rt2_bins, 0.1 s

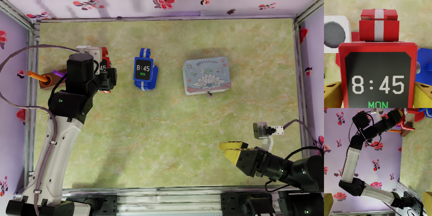R 246 -141 326, 36 92 -13, 6 -16 -98, 93. L 502 227 174, 58 -2 -82, -4 -100 -1, 66. Camera 307 20 862, 9 0 -100, -2 -100 0

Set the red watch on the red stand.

0 128 128 128 128 128 128 1 135 134 129 128 126 128 111
